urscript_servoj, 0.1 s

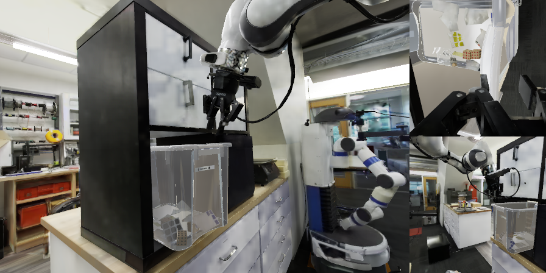R joints 2 3 4 -102 -6 126 -74, 666 49 381, 36 -5 -93, -92 12 -37, 41. Camera 376 521 337, 57 -82 4, -82 -57 -5
servoj([0.0271, 0.0450, 0.0728, -1.7765, -0.1039, 2.1913, -1.3001])
rq_move(137)

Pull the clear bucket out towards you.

servoj([0.0269, 0.0471, 0.0725, -1.7780, -0.1039, 2.1946, -1.2995])
rq_move(139)
